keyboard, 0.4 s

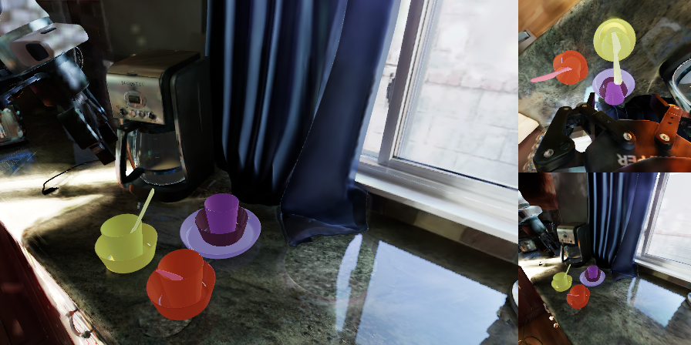R -258 236 519, 38 92 13, -32 0 95, 88. Camera 481, 1 47 88, 100 -1 0

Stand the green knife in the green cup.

> x1
